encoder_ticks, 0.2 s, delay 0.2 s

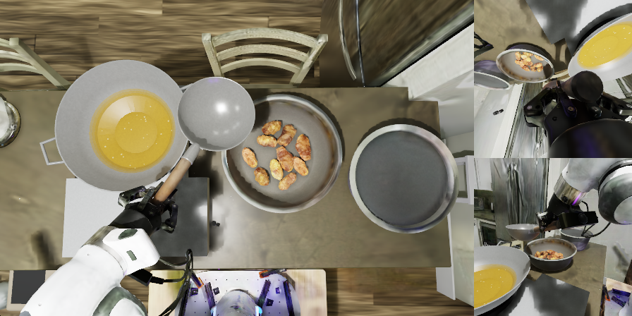R joints -14 -44 38 -139 -5 128 53, 444 155 347, 55 -30 -78, 48 88 0, 31. Camera 454 -13 1011, 10 1 -99, -1 -100 -1
1893,1552,2475,471,1985,3506,2655,31

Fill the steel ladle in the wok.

1833,1530,2484,410,1973,3526,2751,0
